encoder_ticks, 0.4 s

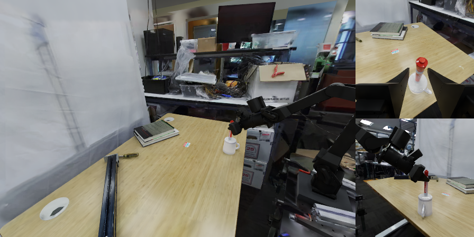R joints -15 83 40 9 0 0, 394 -104 166, 80 -21 -57, -25 -97 1, 39. Camera 181 636 545, 58 -71 -40, -78 -62 -4
1878,2995,2504,2149,2045,2043,39

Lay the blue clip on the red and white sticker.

1879,2907,2519,2046,2046,2044,49
